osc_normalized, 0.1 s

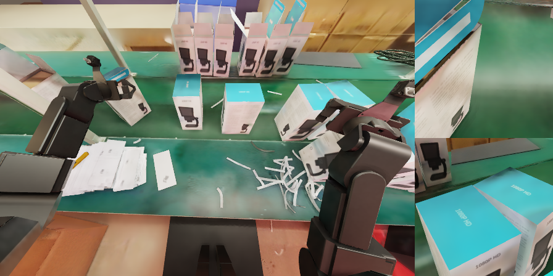R 472 -361 327, 85 -45 -26, -47 -88 1, 99. L 659 387 241, 82 -11 -57, -6 -99 11, 99. Base. Camera 218 25 600, 50 2 -86, 1 -100 -1

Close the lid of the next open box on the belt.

[0.000, 0.000, 0.000, 0.000, 0.000, 0.000, -1.00, -0.016, -0.025, 0.065, -0.003, 0.017, -0.005, -1.00, 0.000, 0.000, 0.000]
